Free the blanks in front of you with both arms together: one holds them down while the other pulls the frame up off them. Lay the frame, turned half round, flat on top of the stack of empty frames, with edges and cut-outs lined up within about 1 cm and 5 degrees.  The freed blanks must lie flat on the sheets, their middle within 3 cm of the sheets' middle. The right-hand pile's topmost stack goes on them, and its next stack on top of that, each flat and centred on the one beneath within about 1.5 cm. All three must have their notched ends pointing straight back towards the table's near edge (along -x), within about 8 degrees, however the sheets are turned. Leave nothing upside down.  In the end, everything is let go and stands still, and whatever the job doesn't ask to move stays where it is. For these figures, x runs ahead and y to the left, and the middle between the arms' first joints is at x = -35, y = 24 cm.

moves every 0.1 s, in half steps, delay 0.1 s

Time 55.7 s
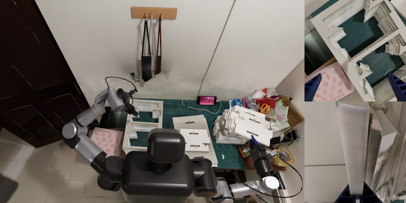C557 R664769361502501600499600499007e605781279 L471761398525591534580500440103e406720343

R502444499
R502450499
R502466499
R502482499
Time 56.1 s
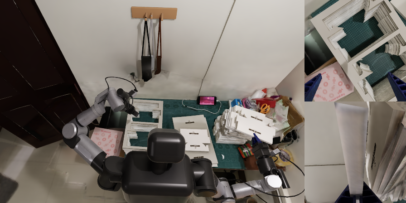C557 R664762361502501600499600499006e607780279 L471761398525591534580500440103e406720343

R504488499
R501492498
R501494498
R501494498
R501494498
R502496499
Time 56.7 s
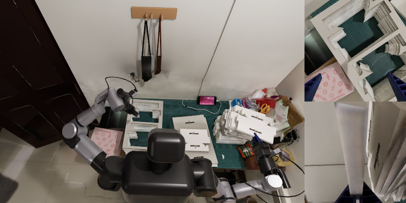C557 R665761361502501600500600499007e607780278 L471761398525591534580500440103e406720343

hold
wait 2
R486496508498496499494
R470492517496492499494
R436486538487484498494
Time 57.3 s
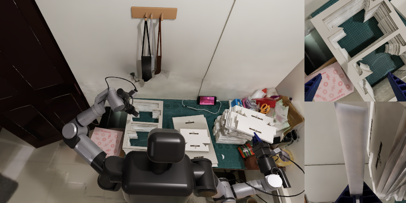C557 R662759362500501600500600499007e607780278 L471761398525591534580500440103e406720343

R409484554480480495494
R391478561479476494494
R391478561479474494494
R384484553477472494494
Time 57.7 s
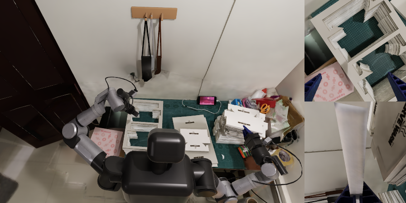C557 R642755374485516598503599485007e610778280 L471761398525591534580500440103e406720343

R378492546476472495494
R391504526478468490494
R403510510481462485494
R420516496482460482494
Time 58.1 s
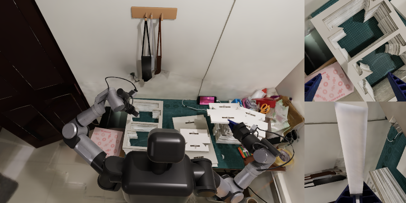C557 R620755379465532588514595471007e616773283 L471761398525591534580500440103e406720343

R429518492484458482494
R437524483484458482494
R436528479484456482494
R436532473484458482494e535446498
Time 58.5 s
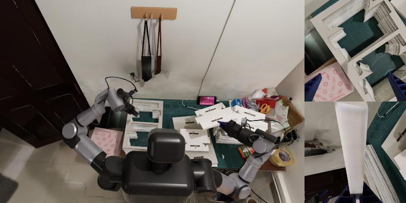C557 R605759376445547569537588469007e623765287 L471761398525591534580500440103e406720343

R436534467484458480494e535442490
R439540462483458478494
R437538462484456480494
R440534466484456482494e527442519
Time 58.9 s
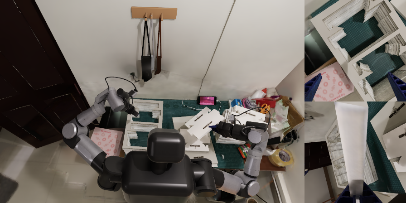C557 R592766369435562544558578475007e629754289 L471761398525591534580500440103e406720343

R442534467484456482494e529430521
R451536468484458480494
R456534469484458480494
R463530473488456481494e512432549
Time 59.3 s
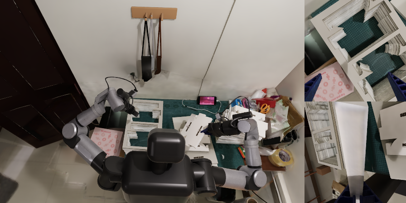C557 R582772363435573520572568486007e632744295 L471761398525591534580500440103e406720343

R468528476491456482494e508430550
R475528480497456484493
R477526480502454487493
R485524484505454488493e491482546
